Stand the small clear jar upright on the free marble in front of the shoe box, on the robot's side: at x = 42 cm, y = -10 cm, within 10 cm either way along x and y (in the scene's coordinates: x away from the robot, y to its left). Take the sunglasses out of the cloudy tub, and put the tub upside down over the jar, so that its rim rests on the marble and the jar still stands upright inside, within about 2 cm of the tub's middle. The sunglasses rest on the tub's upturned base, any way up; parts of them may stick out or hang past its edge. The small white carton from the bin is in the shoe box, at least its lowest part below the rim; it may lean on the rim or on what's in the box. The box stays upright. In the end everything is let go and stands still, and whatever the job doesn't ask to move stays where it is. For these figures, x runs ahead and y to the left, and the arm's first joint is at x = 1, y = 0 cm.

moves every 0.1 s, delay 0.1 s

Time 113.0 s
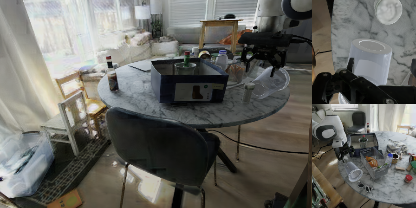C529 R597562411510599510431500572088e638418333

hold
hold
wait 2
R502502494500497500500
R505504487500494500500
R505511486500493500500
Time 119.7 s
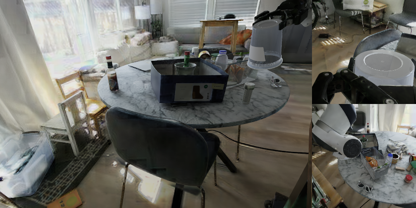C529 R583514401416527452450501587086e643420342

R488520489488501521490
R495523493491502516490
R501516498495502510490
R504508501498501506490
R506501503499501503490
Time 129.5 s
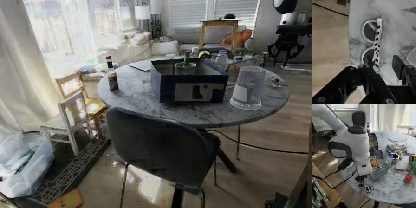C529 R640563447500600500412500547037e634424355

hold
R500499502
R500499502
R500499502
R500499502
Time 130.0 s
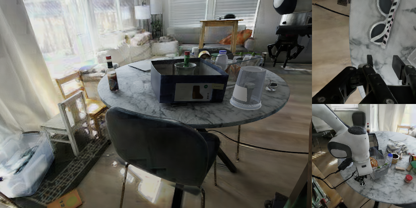C529 R640563447501600500412501547037e634424355

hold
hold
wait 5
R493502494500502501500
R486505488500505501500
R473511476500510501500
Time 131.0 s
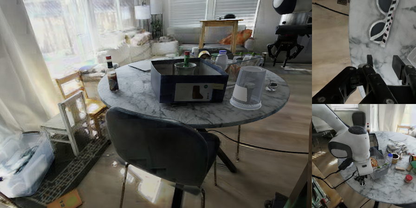C529 R640563447501600500412501548037e633424355

R462516466500513501500
R464525468501511501500
R471531473502509501500
R484531483503506501500
R493532491503504502500
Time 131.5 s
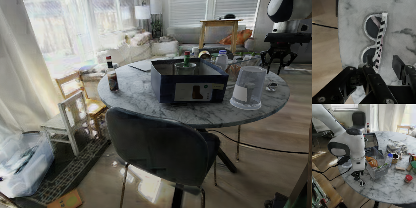C529 R629572437501600498418502558037e629425356

R498529497503503501500
R500527499
R502524500
R502521502
R501514503
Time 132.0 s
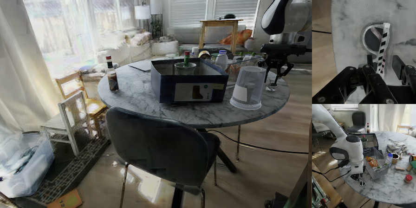C529 R628581436502600498420503560037e625428361

R501508504502499502500
R500504504502499502500
R500501504503499502500
R500501504503500502462
R500501503503500502462
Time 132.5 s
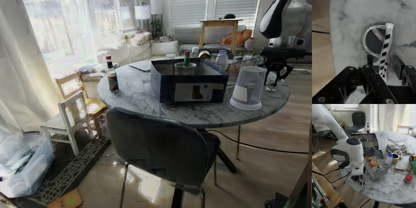C529 R628583436501600498420502560035e624429363

R501501502502500501465
R501501500501500501474
R501501499501500500483
R500501498500500500489
R500501497500500500490
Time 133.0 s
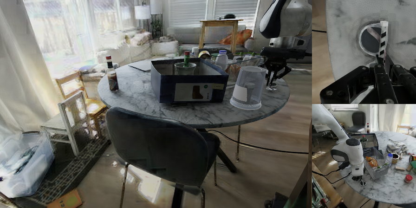C529 R628583437500600500420500560009e624429363

R500501497500500500490
R500501497
R500500497
R500500497
R500500497
R500500497
R500500497
R500500497
R500500497
R500500497
R500500497
R500500497
R500500497
R500492497
R500483497
R496464492
R492445487
R478434470
R466430454498501502490
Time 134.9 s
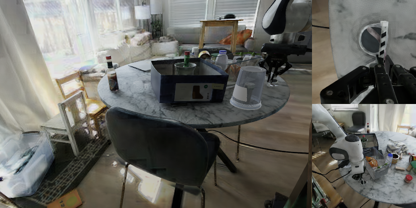C529 R628574438503600502419501559009e629426355

R458431438498502503490
R455432430498502503490
R455433427499502503490
R456433428
R463439435
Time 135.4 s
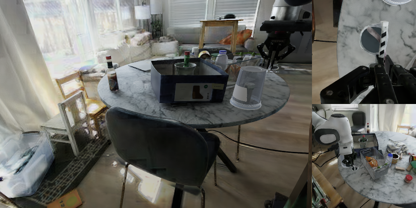C529 R609552418499600500419499558009e648418331

R471446442
R483459456
R491470467500502498490
R499482479500503498491
R504489487499503497491
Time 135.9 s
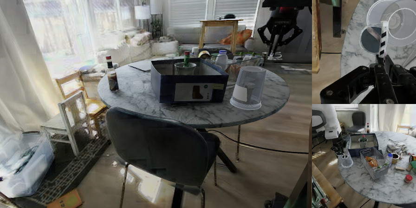C529 R599538403497600501419497558009e661420314

R506494492499503497491
R506495494499502497490
R506496495499502497491
R506496495499502497490
R505495496500502497491
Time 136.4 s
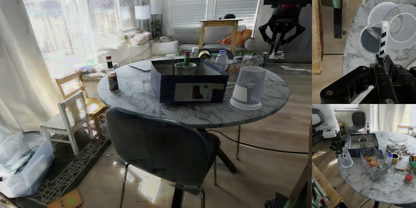C529 R599538402498600500419498559009e663421312

R503496498
R502497500
R501498501
hold
hold
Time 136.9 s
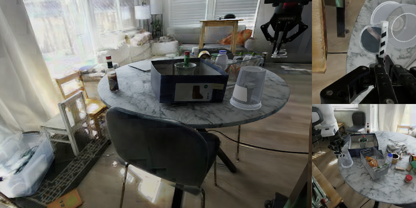C529 R600536401500600501420500560009e664421312

hold
hold
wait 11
R493502501
R485503501
R470504502
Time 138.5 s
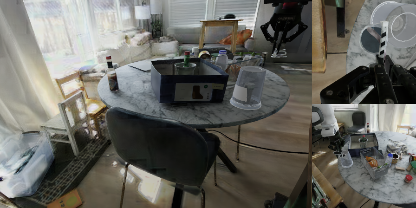C529 R599537401500600501420500560009e663421313

R456505503499500501491
R448508503
R445511504
R456515504
R467518504
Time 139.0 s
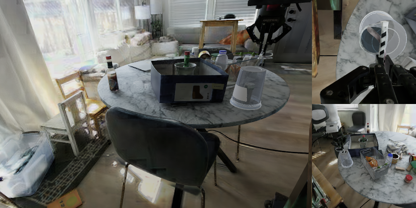C529 R585538401501600500418501558009e657419321

R479519503500502502491
R486518502500503503491
R489516500500503503491
R490514499500503503491
R491510499500502504491
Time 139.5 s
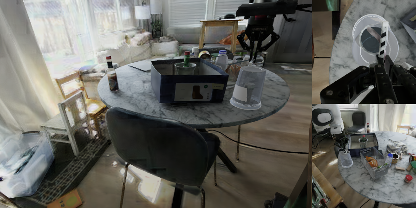C529 R582544403503600500419503558009e649418326

R491506498500502504491
R491504498500502504491
R492502497500502504491
R492501498500502504491
R492501498500502504491
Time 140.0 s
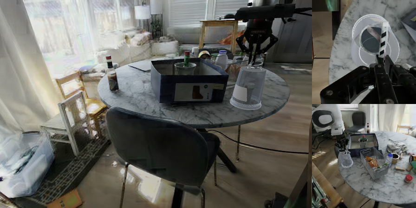C529 R581545403502600499419502559009e648418327

R494502498500501503516
R497502498500501502516
R500502498500500501515
R502502499500500501507
R503501500
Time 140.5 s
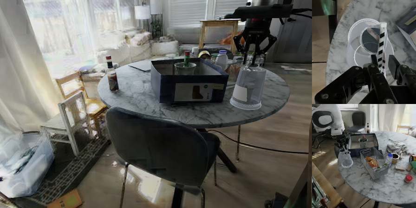C529 R579546402500600499420500560025e647417327

R503500500
R502499500
hold
hold
hold
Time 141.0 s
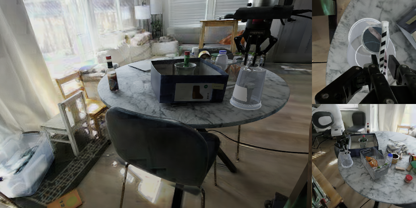C529 R580546402500600499420500560024e647417327

hold
hold
hold
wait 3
R501491499
R501483499
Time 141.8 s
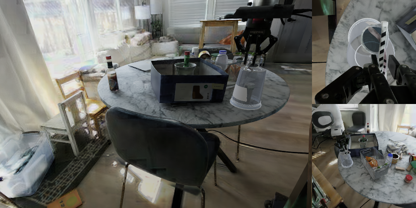C529 R579545402499600500420499560024e649418326

R501469503500501499514
R502457506499502498514
R500466522496506498512
R498481537494511498500
R495504558491516498500
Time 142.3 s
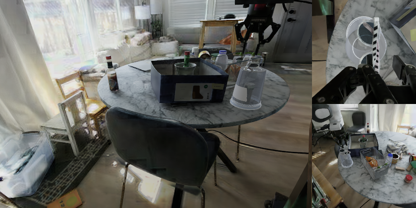C529 R579534406496600500422497563039e649418326

R493522575489519497500
R491534589487521496500
R489540597486522494500
R488540592486520494500
R488537585487518494500
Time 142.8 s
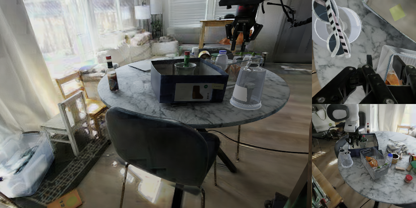C529 R577541432491599489442504581039e633421342

R489530566490513495500
R491522550492509495500
R493514531494505496500
R495507517495502496500
R497503509496501497500
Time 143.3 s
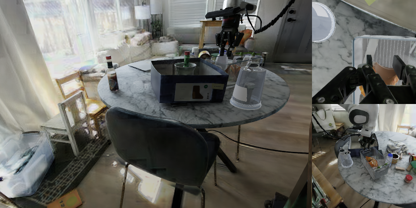C529 R574548449491598483452511587039e618429359

R499501504497501497500
R500502503497501497500
R501503502497501497500
R501503503497501497500
R500503503498501497500
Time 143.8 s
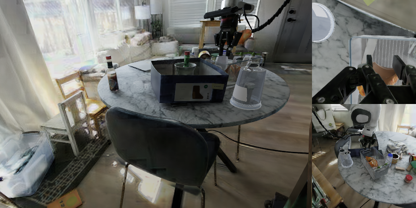C529 R574548450492598481452513587039e617430361

R500503502
hold
hold
R500498499
R501498498
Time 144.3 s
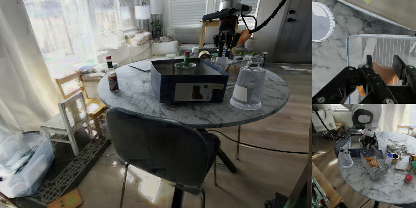C529 R574549451494598480454515587039e615432362

R501498499
R502498498
R501499498
R501499498
R501499498
R501499498
R501499498
R501499498
R501499498
R502499498
R502499498
R502500498
R502500498
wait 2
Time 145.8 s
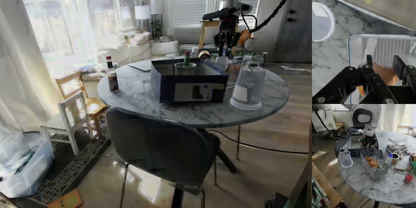C529 R574549450494598480453515587039e615431362

hold
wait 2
R498508501500502499493
R498516502499504499493
R496534502496509496495
R494550505494512494500
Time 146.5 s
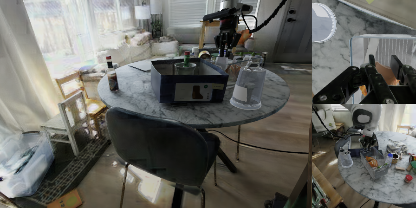C529 R575550449495598479457517589032e614433363

R492559503492513493500
R489560503491512494500
R488554502491510495500
R489547500491508496500
R490537500493506498500
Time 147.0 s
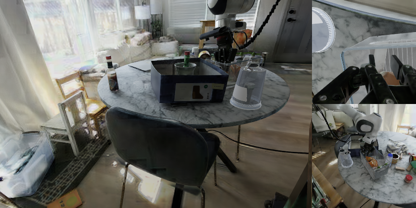C529 R575569446503595470471529591032e608440369

R491530501495505500500
R491524501496503502500
R492522502497503503500
R493519501498502503500
R494518501499502503500
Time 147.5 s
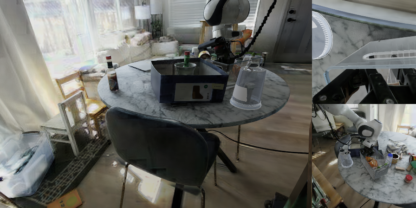C529 R576576444505594467474533590032e604444372

R495517500499502503500
R495516500499502504500
R495515501500502504500
R494513502500502504500
R494512503500502504500
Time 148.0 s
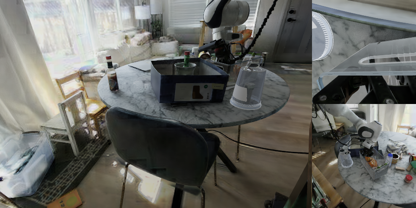C529 R576578442505594466474535590032e604445372

R494512503500502504500
R494512503500502504500
R495510504500501503500
R497507504
R497503504
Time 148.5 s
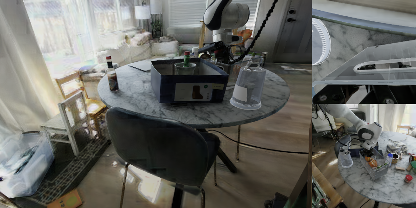C529 R575581442502594465475534591032e604446373

R498500504
R498498504
R498498503
R498499502
hold
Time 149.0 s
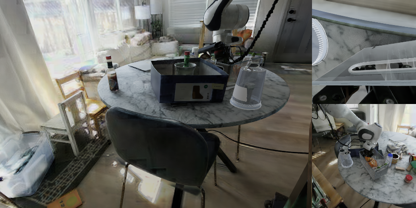C529 R574580443501594466474533591032e604447374

hold
hold
hold
R501499499
R501498499
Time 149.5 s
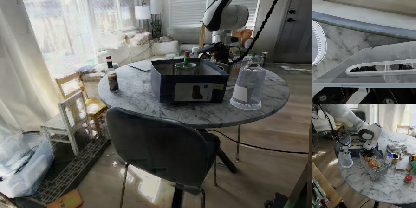C529 R574581443502594466474534591032e603447374

R501498499
R501498498
R501499498
R501499498
R501499499
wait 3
R501500500
R501502499
R501504499
R501506499
R502507499
R502508499
R501507500
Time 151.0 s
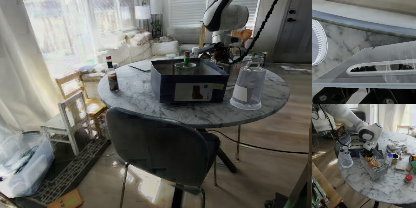C529 R575581443502594465474534590032e603447374

R500506500
R499505501
R499504501
R499503502502501501500
R498503503504501501500
R498502505505502502500
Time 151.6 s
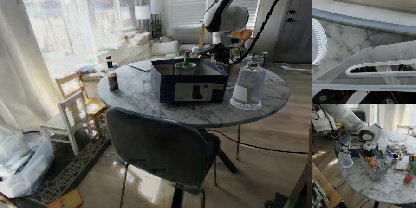C529 R575582443502594465475534590032e603448374

R498502506506502502500
R498501505507503502500
R498500504507503502500
R499500504508504501500
R499499503508504501500
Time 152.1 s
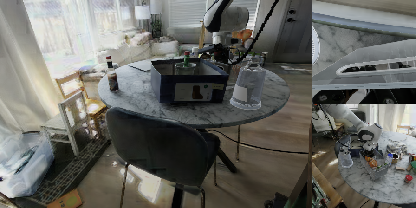C529 R574582446499595470476529592032e603447374

R499498501508504501500
R499498500507504501500
R499497498506503501500
R499497496504503500500
R500497495504503500500
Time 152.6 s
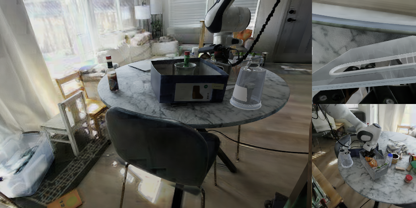C529 R574583448498597475477524594032e604446373

R500497495503502500500
R500497495503502500500
R500497495
R500497496
R501497498
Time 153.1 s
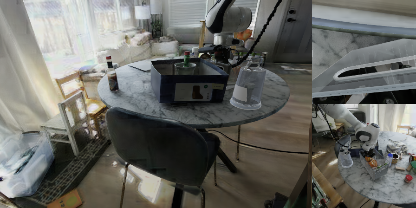C529 R573583447497597477479522595032e604445372

R502498500
R502499501
hold
hold
hold
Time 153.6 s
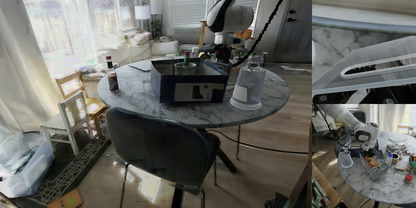C529 R574582447497597478479521595032e604444371

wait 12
R500501501500500500468
R499501501500500500468
R499500502500500500471
R499501501500500500476
R499501501500500500477
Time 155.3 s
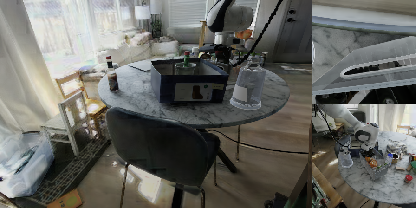C529 R574582447497597478479521595023e604444371

R499501501500500500477
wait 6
R500498500499501503490
R499496501498502507490
R499493502497503511490
R500490503496503514490
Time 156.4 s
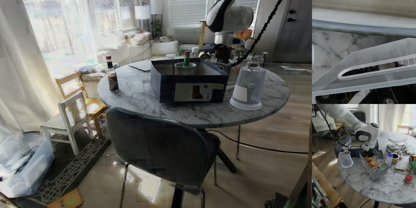C529 R573582447493597477480521596022e605444372

R500487503495504516490
R499484501495504518490
R498482500495504518490
R497480499495503519490
R496479498495503519490
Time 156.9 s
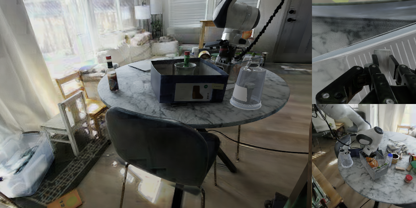C529 R573580450473593474483522596022e610444376

R496478498495503519490
R495477499496504518490
R495476499497505518490
R494474503500508519490
R493471505502512520490
